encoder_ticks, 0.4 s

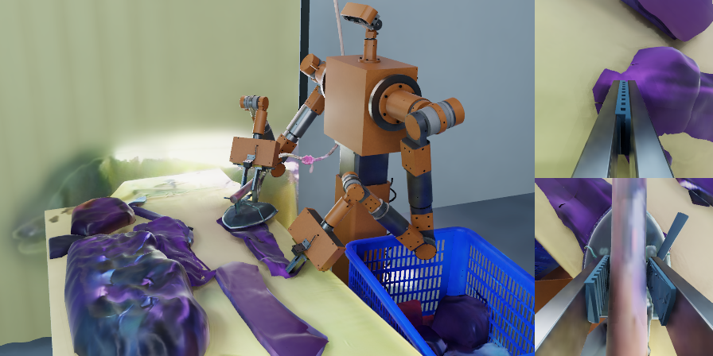R joints 125 -85 -102 -123 37 127 -7, 345 -155 117, 31 35 -88, 73 -69 -2, 30. L joints -75 -98 116 -144 9 99 -35, 357 262 21, 51 -26 -82, 23 -88 42, 0. Camera 942 1678 850, -32 -88 -34, -94 34 0
3471,1085,886,648,2469,3494,1970,30,1192,927,3368,407,2155,3174,1649,0

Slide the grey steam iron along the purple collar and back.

3451,1092,877,652,2459,3466,1963,0,1192,927,3367,407,2154,3174,1649,0
